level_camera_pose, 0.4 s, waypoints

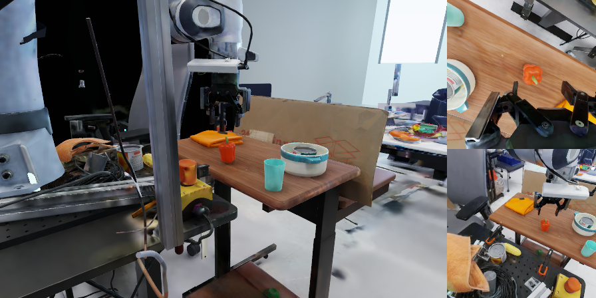R 3 159 788, -1 100 1, -91 -2 42, 76. Camera 268, 0 28 96, 100 0 0
R501540447499600501409498542076

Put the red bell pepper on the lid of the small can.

R502545448500600500410500544076
